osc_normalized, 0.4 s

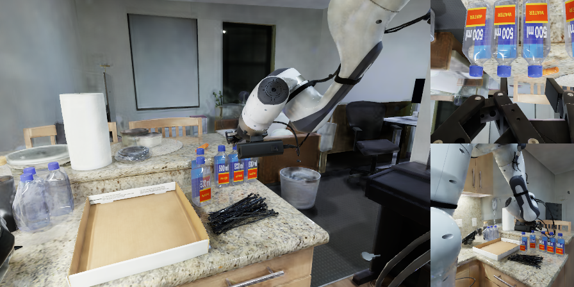R 709 -15 226, 79 -25 -56, 27 96 -5, 47. Camera 10 431 438, 87 -43 -25, -44 -90 -1

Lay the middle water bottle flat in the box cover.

[0.139, 0.062, -0.054, -0.003, -0.091, -0.001, -0.07]
